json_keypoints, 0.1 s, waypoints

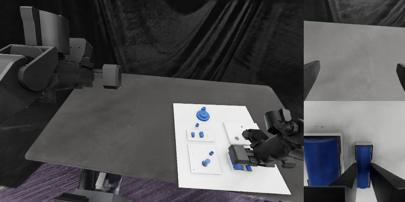R 214 -307 31, 0 0 -100, 4 -100 0, 11. L 352 241 290, 78 -2 -62, -1 -100 2, 86. Camera 43 40 553, 64 7 -77, 10 -99 0
{"right": {"points": [214.5, -306.9, 151.1, 213.8, -291.1, 31.1, 215.1, -322.0, 31.1]}, "left": {"points": [257.8, 243.6, 364.4, 351.3, 187.8, 291.3, 352.7, 293.7, 288.9]}}

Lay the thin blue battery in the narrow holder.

{"right": {"points": [214.5, -307.2, 147.3, 214.0, -296.5, 27.4, 214.9, -316.4, 27.2]}, "left": {"points": [257.8, 243.6, 364.6, 351.4, 187.8, 291.6, 352.8, 293.8, 289.3]}}
